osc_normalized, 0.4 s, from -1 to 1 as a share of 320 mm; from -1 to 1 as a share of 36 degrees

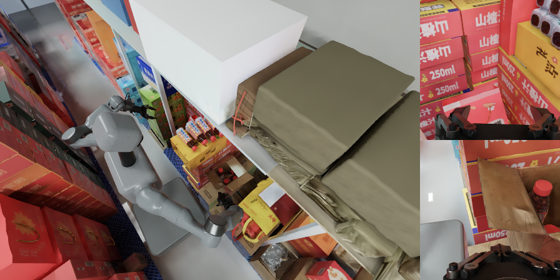R 404 -262 357, 10 71 -70, 99 -14 0, 0. L 296 451 643, 76 -31 -57, -37 -93 1, 89. Camera 97 -615 1795, 30 46 -84, 83 -56 0

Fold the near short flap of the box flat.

[0.024, 0.047, 0.057, 0.001, 0.001, -0.003, 1.00, 0.000, 0.000, 0.000, 0.000, 0.000, 0.000, -1.00]
